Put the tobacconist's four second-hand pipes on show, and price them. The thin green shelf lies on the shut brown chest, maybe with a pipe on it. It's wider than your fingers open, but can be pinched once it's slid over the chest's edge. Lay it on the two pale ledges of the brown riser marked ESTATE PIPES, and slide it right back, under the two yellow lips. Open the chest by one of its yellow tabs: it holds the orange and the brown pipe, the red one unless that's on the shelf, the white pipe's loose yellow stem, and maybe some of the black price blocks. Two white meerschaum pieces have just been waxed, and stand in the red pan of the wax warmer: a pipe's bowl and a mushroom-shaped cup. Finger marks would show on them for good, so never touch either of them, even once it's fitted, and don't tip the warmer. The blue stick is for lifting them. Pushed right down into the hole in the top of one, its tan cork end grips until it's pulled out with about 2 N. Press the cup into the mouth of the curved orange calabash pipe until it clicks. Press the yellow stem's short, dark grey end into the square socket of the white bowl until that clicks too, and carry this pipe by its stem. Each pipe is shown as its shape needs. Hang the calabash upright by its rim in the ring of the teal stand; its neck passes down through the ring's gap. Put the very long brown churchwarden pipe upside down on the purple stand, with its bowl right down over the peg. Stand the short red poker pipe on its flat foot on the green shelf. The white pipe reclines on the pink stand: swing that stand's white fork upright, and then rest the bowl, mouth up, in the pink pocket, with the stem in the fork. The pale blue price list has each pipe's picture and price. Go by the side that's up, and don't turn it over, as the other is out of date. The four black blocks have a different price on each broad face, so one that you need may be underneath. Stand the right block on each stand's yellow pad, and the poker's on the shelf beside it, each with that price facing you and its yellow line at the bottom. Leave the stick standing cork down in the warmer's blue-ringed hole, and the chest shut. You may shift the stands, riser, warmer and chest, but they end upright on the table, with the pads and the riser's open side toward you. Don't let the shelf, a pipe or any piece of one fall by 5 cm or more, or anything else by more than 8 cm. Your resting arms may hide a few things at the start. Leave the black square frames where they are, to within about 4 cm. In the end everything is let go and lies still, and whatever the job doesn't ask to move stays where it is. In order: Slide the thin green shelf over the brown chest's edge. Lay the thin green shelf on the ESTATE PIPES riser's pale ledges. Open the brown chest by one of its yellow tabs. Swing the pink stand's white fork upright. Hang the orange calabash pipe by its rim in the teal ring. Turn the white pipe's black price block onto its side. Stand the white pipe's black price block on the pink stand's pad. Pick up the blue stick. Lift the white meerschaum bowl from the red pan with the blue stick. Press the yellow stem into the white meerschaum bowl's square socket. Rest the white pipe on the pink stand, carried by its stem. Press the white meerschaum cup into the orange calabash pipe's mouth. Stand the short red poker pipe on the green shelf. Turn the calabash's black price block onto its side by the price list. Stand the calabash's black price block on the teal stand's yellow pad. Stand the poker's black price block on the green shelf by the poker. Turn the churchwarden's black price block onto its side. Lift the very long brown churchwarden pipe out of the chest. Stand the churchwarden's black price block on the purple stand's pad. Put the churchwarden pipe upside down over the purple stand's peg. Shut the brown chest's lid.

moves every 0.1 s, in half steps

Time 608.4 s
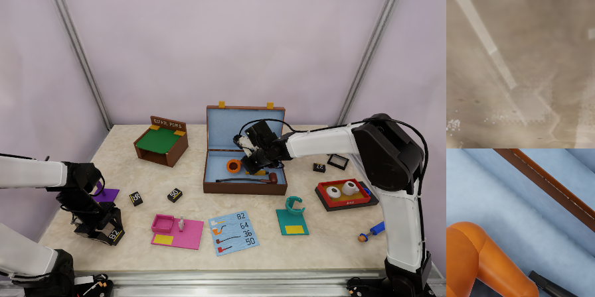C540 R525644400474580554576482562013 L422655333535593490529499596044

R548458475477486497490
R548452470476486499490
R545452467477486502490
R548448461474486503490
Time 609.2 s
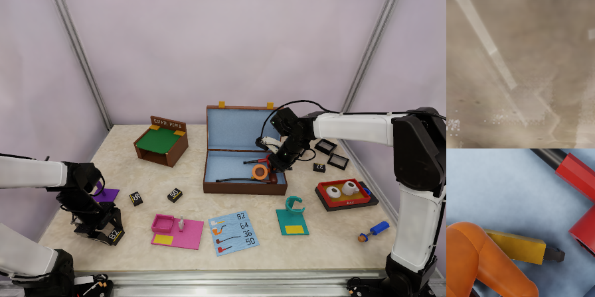C540 R545638388480595525572497569013 L422655333535593490529499596044

R544446437471490510490
R525454454479492510490
R520452450479492512490
R518448446478494514490
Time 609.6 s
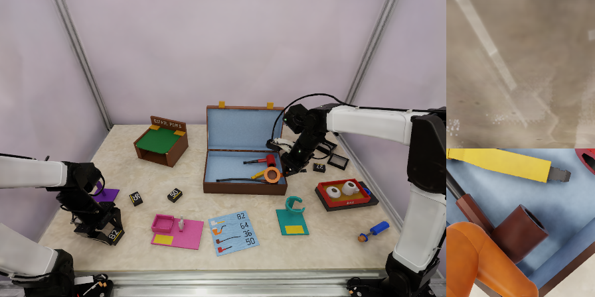C540 R554633378480598508571508570013 L422655334535593490529499596044

R525442436474496516490
R519446453481496515490
R519444449479496516490
R518448442476496517490
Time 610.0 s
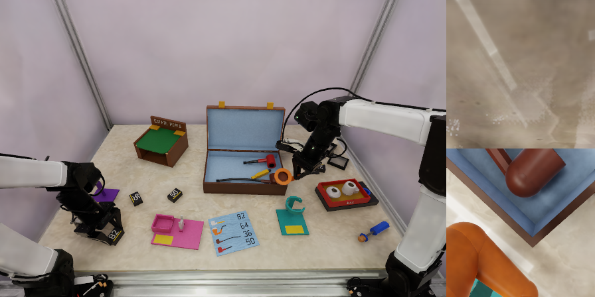C540 R560628371479598498572517568013 L422655334535593490529499596044

R521448435471498517490
R527446427467502517490
R527448427465502516490
R516458441472502515490
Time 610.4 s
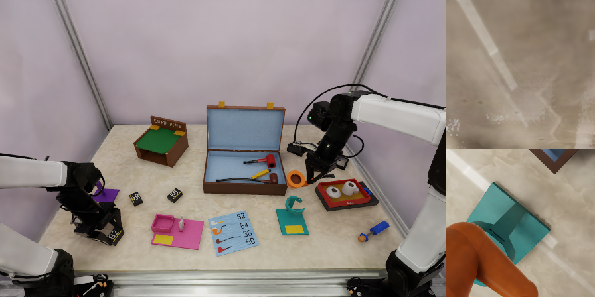C540 R567622361475595481573531561013 L422655333535593490529499596044

R510476447470502512490
R504492455468502511490
R499498466473502509490
R496510476476502508490
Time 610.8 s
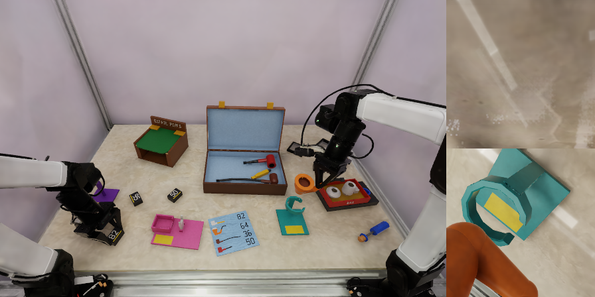C540 R570620355474592471574538556013 L422655333535593490529500596044

R491522482479500507490
R489530486479500505490
R491532487479500505490
R491532487479502505490
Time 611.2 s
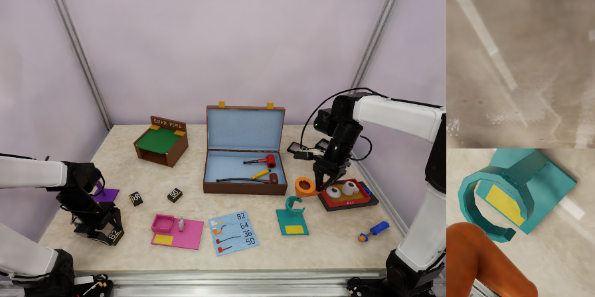C540 R571622353475590465574541553013 L422655333535593490529500596044

R491530487482502505490
R491530487482502505490
R491528487484502505490
R489524490486502506490
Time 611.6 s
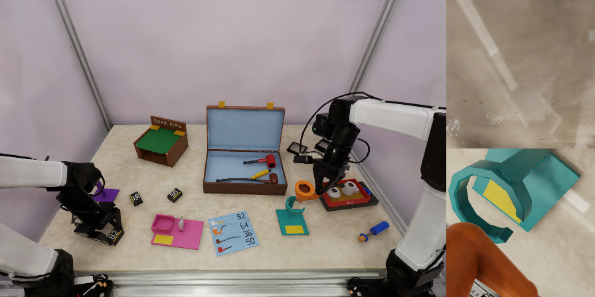C540 R571625352476589461575542551013 L422655333535593490529500596044

R488518492488502507490
R488514496489502508490
R488514496492502507490
R488514496492502507490
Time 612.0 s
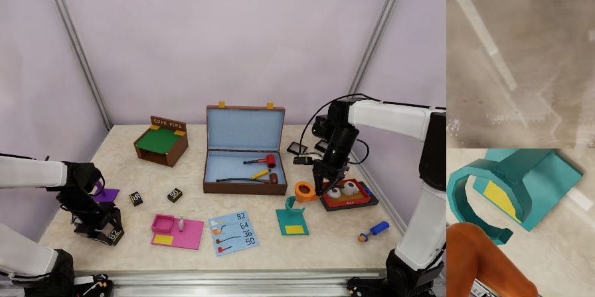C540 R571625352476588459575544550013 L422655333535593490529500596044

R489512495492502507490
R492508498496500504490
R495504502
R496500503
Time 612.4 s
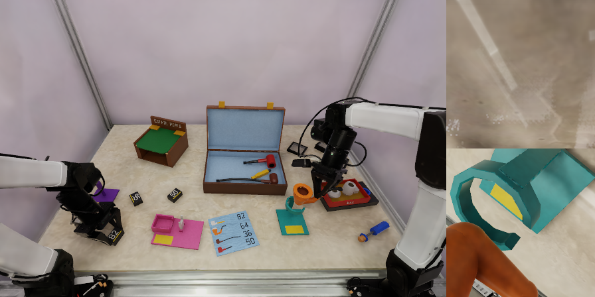C540 R570627351474586456574547548013 L422655333535593490529500596044

hold
hold
hold
R497498505 L499470493497500501490
R496498509 L498442486495502502490
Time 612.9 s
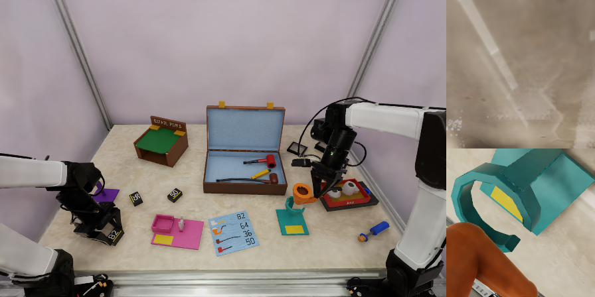C540 R570627351473586456574547548013 L422654333535593489529500596044

R496498509 L498440486
R497496510 L487438509505508509490
R497494510 L476448526511514519490
R497492510 L474460530513514520490
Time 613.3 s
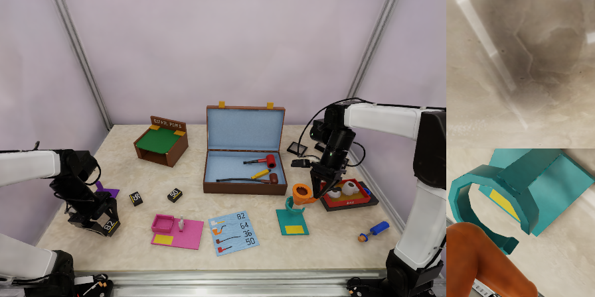C540 R570627351473586456574548548013 L420644337531595492530498595044

R498492508 L468466547521520526490
R498494508 L460474554523524531490
R497494505 L467480544518522527490
R499496502 L463476557523522531490
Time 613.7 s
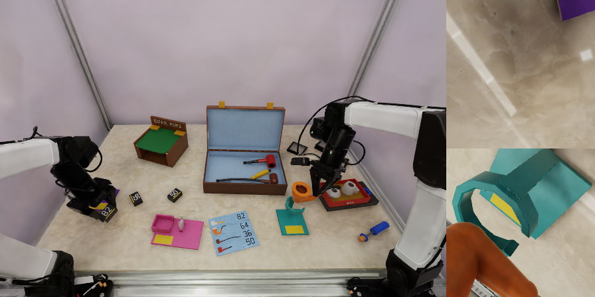C540 R569627353473586457574547549013 L417640344521598500538492592044

L459476560523524536490
L465482552519520529490
L465472563522520533490
L463468571525520535490
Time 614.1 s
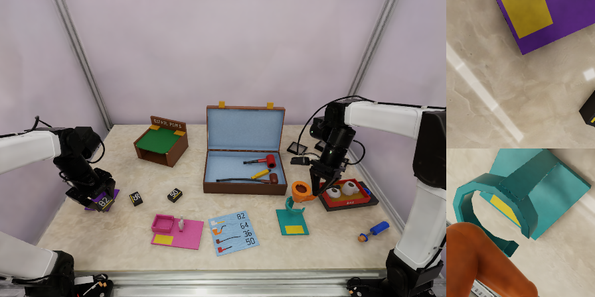C540 R569626353473586458574547549013 L413636350508599506546491588044

L468472565523518531490
L466466574526518533490
L465464581528516538490
L468468574525514535490
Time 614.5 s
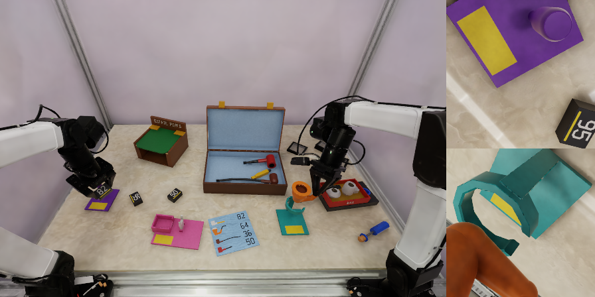C540 R569626353473586457574547548013 L410632358496599514554490584044

L469464585529516537490
L465466594532516540490
L469470585528512534490
L470472597532514538490
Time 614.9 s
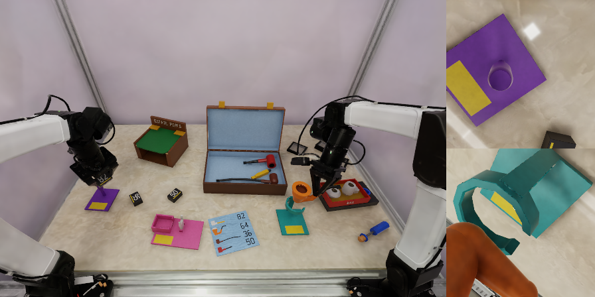C540 R569626352473586457574547548013 L408629366485596522560490580044

L471472604538512541490
L474474590533510536490
L475476601537510538490
L475476610541510543490
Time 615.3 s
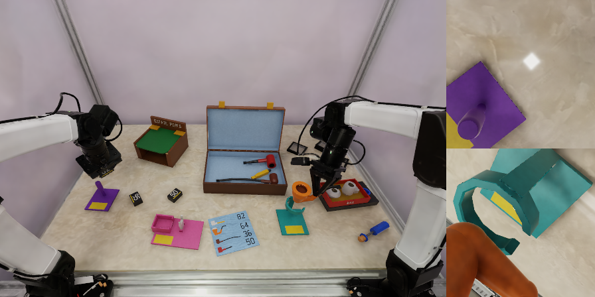C540 R569626352473586457574547548013 L406628375474591532565492576044

L477476596536508536490
L480482604540506540490
L478486607543504544490
L478500616548502548490
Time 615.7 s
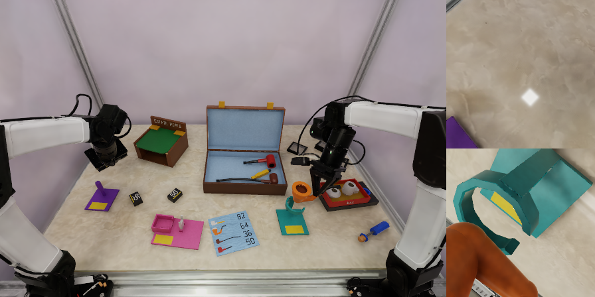C540 R569626352473586457574547548013 L404629389462580546570493571044

L481516615550502552490
L479524597552496552490
L481518584556492554490
L485516562555488552490
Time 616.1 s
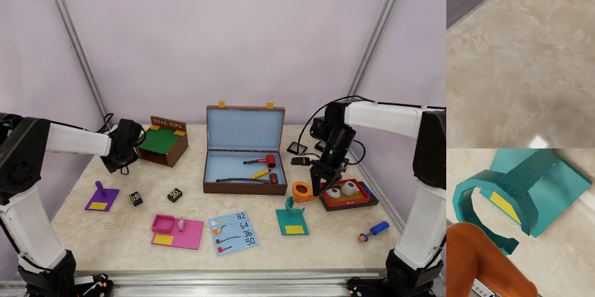C540 R569626353473586457574547548013 L403640400448563557573499568044

L488512543553486546490
L487496527545486536490
L485492517537488525490
L485486513531488518490
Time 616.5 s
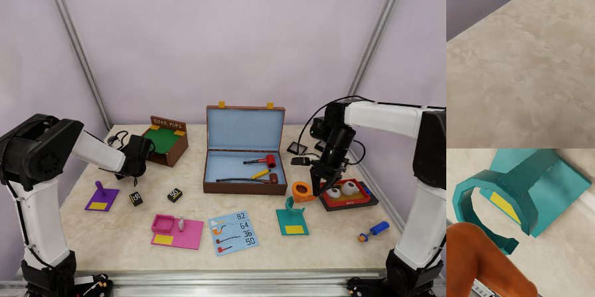C540 R569626353473586457574547548013 L403646403439548563572501570044

L486492506526490515490
L488502501518492513490
L490504497514492512490
L490500497514492512490
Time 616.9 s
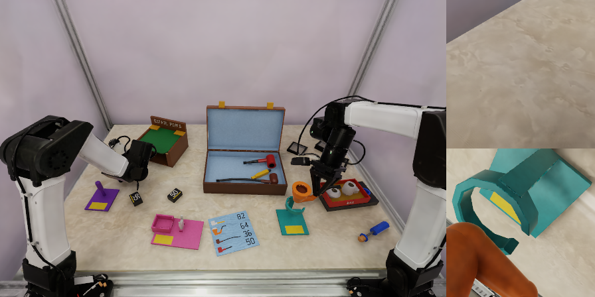C540 R569626353473586457574547548013 L403649403437544564571500570044

L490498497514494512490
L491500496513494511490
L490502493511494510490
L491496496512494508490
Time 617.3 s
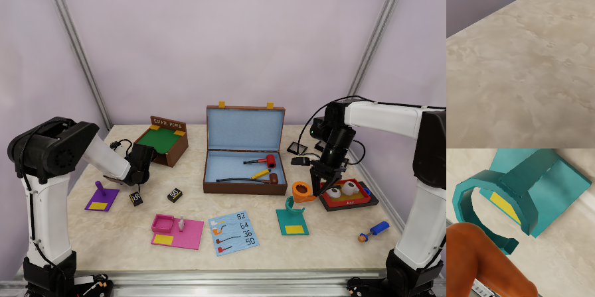C540 R569626353473586457574547548013 L403651403436542564571500571044

L491490496512494508490
L491486496512494508490
L491486496510494507490
L492486494509494509490
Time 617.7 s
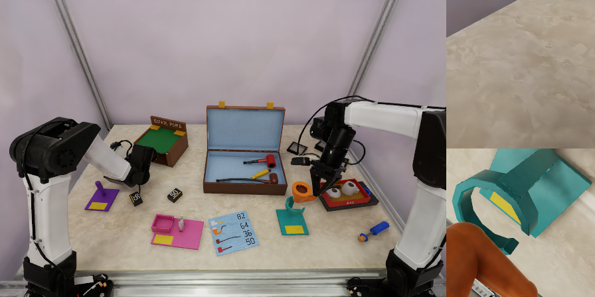C540 R569626353473586457574547548013 L403651403436541565571499571044

L490488493507494508490
L492490494508494506490
L494490499507496504490
L496492503505498503490
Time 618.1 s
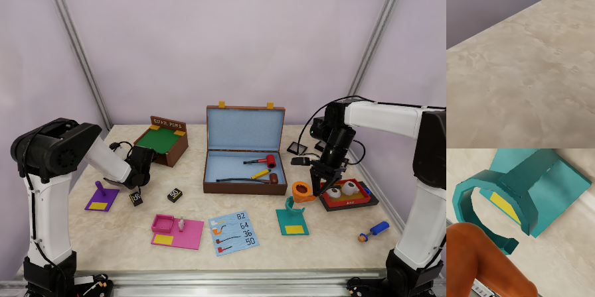C540 R569626353473586457574547548013 L402650402433537564569500572044

L499494502
hold
hold
hold
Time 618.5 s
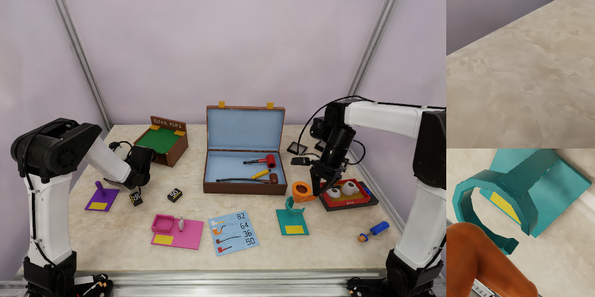C540 R569626353473586457574547548013 L401649403432536564569499573044

hold
R500508496
R497516492
R500526491
R500536491
R498538495
R496538498
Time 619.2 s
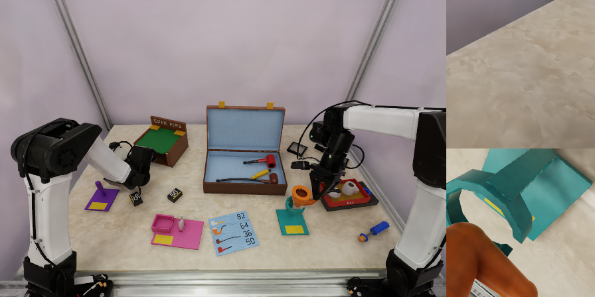C540 R570630351474586456574547548013 L401650403432536564569499573044

R497538501
R498540499
R498544499
R499546497
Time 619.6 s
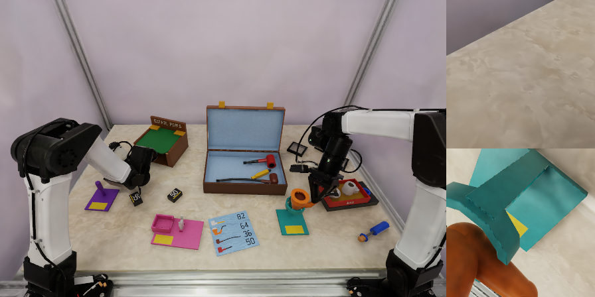C540 R570634351473586457574547548013 L401650403432536564569499573044

R498548499
R498548499
R498546499
R499546497
